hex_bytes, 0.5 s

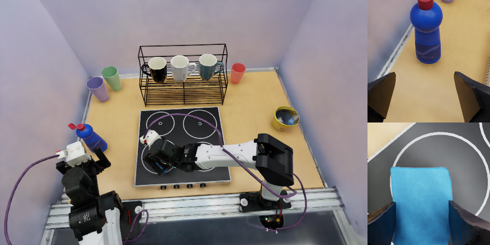R -118 784 303, -60 69 41, 58 1 82, 65. L -363 677 272, -42 23 88, 90 -1 44, 84. Camera 879, -1 85 52, 100 2 0

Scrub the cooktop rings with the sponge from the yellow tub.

5A78377BA7B57097B3B5E800800800800800800000
